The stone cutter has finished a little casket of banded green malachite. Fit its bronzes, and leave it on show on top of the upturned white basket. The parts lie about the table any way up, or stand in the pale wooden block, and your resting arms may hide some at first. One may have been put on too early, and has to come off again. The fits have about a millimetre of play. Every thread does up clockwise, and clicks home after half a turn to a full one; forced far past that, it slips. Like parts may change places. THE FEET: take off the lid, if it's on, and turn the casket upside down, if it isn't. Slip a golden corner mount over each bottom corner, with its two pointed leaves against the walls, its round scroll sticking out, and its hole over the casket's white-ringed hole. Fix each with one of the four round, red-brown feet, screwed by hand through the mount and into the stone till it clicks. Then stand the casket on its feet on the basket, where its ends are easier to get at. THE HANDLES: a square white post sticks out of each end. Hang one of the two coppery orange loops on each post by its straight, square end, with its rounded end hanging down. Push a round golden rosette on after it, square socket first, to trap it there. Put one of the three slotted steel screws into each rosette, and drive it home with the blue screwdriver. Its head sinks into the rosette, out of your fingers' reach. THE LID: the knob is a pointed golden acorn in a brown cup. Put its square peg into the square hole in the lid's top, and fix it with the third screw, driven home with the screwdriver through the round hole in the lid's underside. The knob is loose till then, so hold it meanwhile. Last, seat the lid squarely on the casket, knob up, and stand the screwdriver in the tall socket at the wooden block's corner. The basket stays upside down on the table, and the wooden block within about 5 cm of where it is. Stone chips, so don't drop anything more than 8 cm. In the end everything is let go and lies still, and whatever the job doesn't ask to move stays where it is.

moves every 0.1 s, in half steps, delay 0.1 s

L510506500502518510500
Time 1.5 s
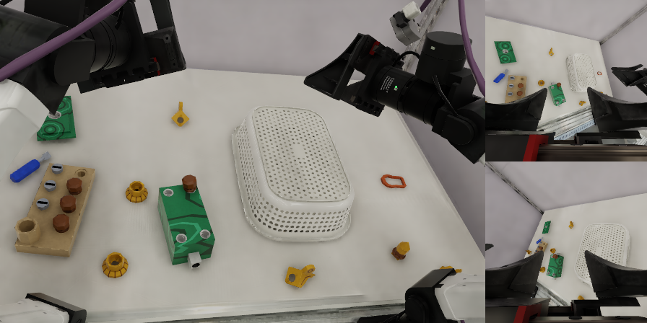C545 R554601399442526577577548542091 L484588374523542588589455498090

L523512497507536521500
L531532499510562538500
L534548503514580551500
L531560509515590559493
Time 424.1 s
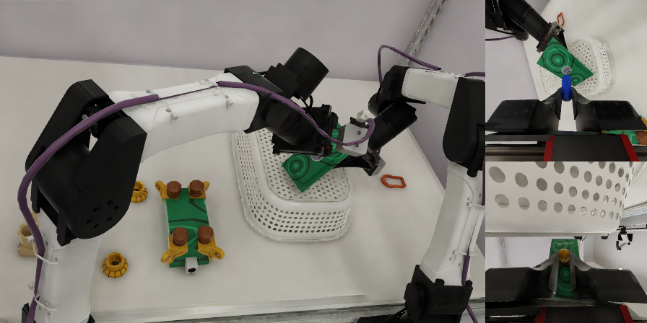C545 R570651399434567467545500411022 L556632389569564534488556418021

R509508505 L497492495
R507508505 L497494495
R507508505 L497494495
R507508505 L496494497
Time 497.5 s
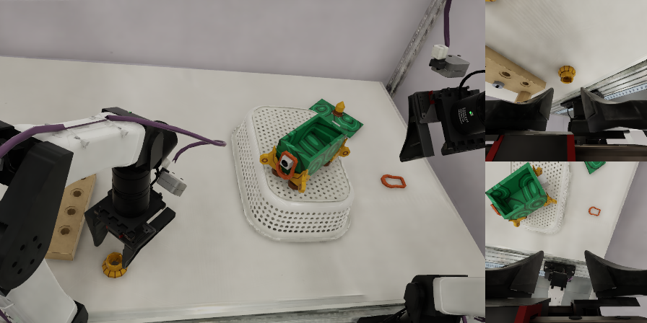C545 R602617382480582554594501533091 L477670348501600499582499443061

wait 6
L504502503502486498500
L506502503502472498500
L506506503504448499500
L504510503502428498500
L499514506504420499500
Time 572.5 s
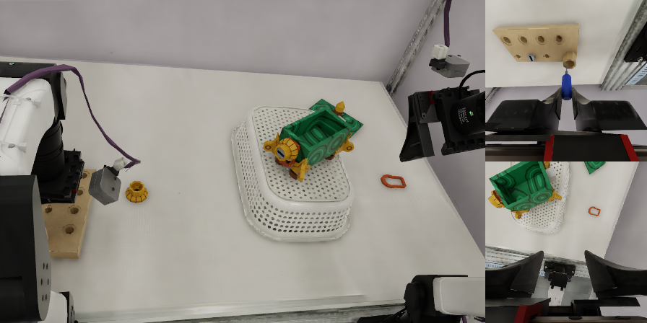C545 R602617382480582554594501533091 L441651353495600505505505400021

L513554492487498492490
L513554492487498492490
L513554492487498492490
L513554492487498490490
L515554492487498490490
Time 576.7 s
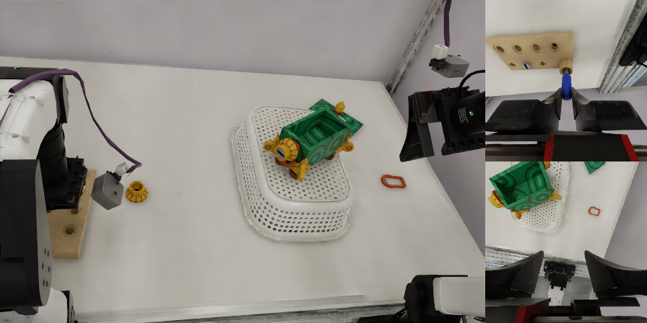C545 R602617382480582554594501533091 L442656352499600498505498400021

L500522498
L500520498
L500516498
L500516498
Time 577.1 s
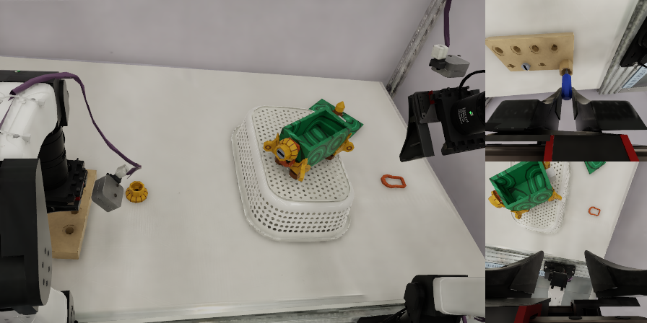C545 R602617382480582554594501533091 L442657352499600498505498400021

L500516498
L500516498
L500512498
L500506500
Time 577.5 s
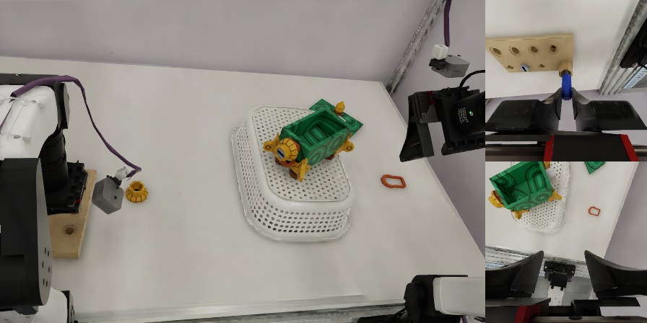C545 R602617382480582554594501533091 L442658352499600498505498400021

hold
hold
hold
hold
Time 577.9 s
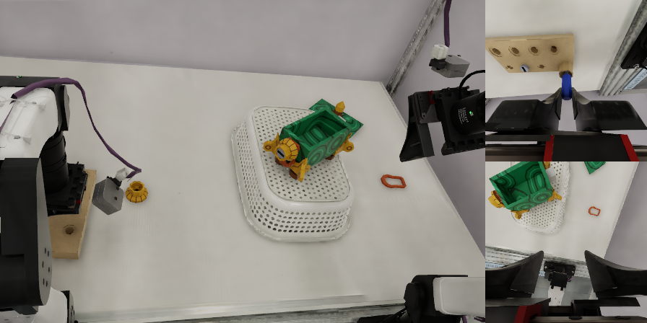C545 R602617382480582554594501533091 L442659352499600498506498400021

hold
L502502500
L501504504
L501510504
L501514506
L501516504
L502512502
L502508502
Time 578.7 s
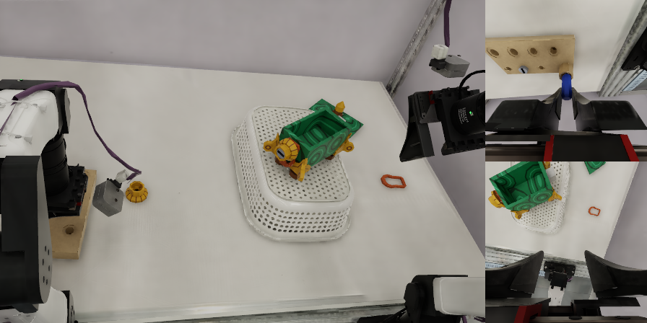C545 R602617382480582554594501533091 L442660352499600498506498400021

L502504502
hold
hold
hold
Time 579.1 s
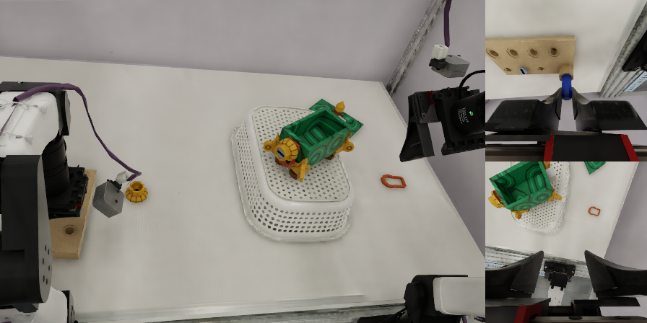C545 R602617382480582554594501533091 L443661353499600498506498400021

L502502502
L501504504
L501508504
L501512504500500500490
L500514502
L500514502
L500514502
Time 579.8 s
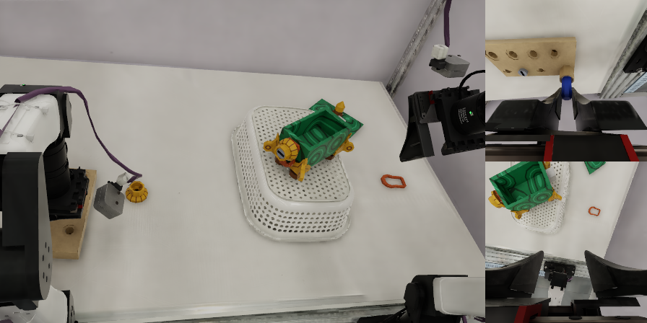C545 R602617382480582554594501533091 L443663353499600498506498400021

L500512502
L500510500
L500508500
L500508498
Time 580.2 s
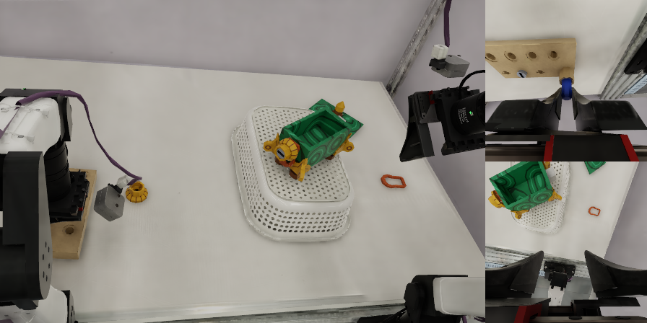C545 R602617382480582554594501533091 L443664352499600498506498400021

L500506500
L500506500
L500508500
L500508500
L500506500
L500506500
L500506500
L500506500
L500506500
L500508500
L500508500
L500506500
L500506500498500500533
L500506500498500500533
L500506500498500500531
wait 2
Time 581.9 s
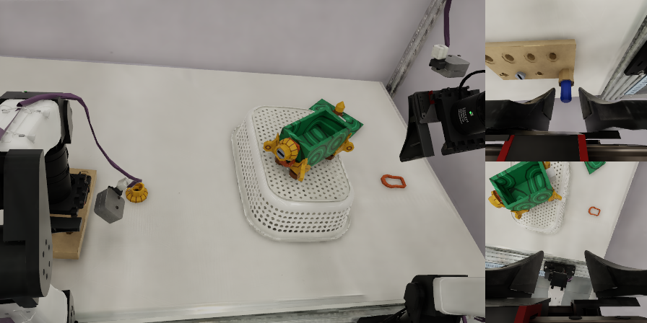C545 R602617382480582554594501533091 L443665352499600497506498400053

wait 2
R499502506499490492500
R496504510499478482500
R480506521499454465500 L501490496498500500500
R465504531499434453500 L502482488496500499500
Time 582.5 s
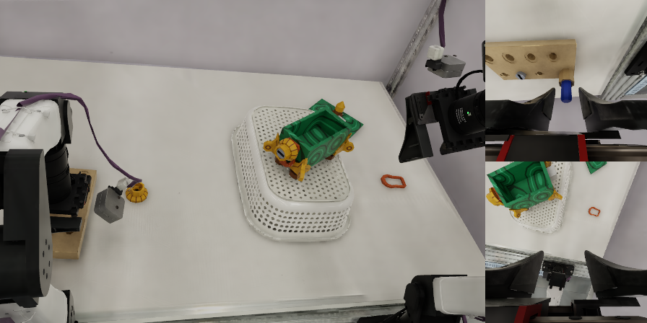C545 R601619383481584551591496540091 L443665352499600498506498400053

R449500539500418445500 L502462486494500497500
R445500540499412441500 L504442485494500497500
R445502540499410439500 L504430490
R447502538497408439500 L503430492498500500500
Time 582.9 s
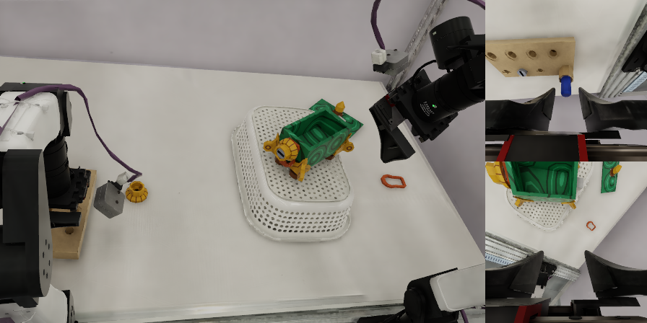C545 R590620389482589541562478575091 L443660353500600497506497400053

R450500537497408439500 L503446492500500500500
R452500537497408439500 L503458496502500500500
R450500537497406439500 L501474492
R450500535496406437500 L501480494
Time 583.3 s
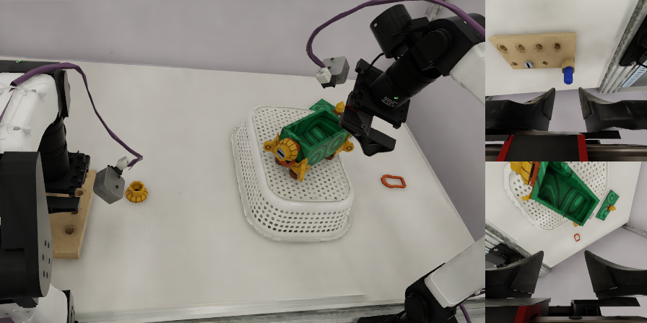C545 R580621395488593534522469593091 L443654354500600498506498400053

R450500537496406437500 L501486492
R450500537494404436500 L501486494
R450502535493408438500 L501486494
R448502532493410440500 L501486494
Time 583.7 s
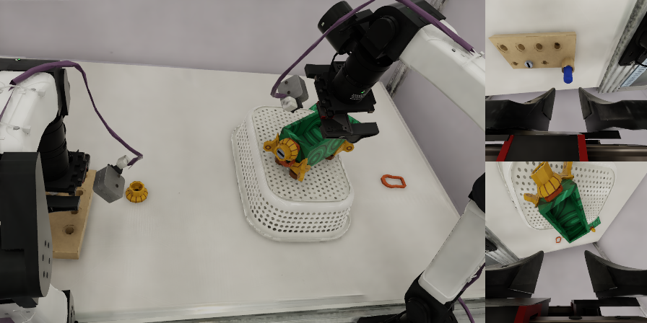C545 R569623402499596530471471591091 L443654354500600497506497400053

R460516522489430452500 L501488496
R472530514486450459500 L501490496
R491536503484472471500 L500496498
R502532498485488479500
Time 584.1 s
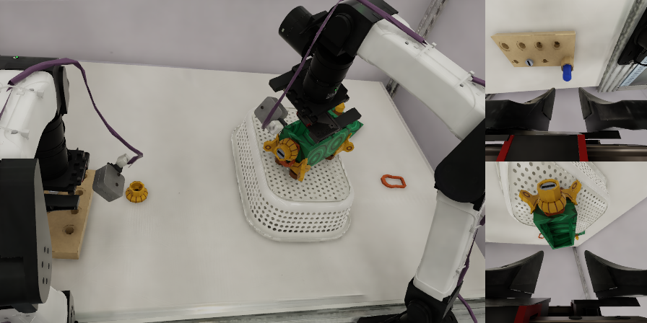C545 R561626407508596527439484578091 L443652353499600499506499400053

R507518493490494486500
R509506491493496491500
R509498491495496493500
R509498491495496493500
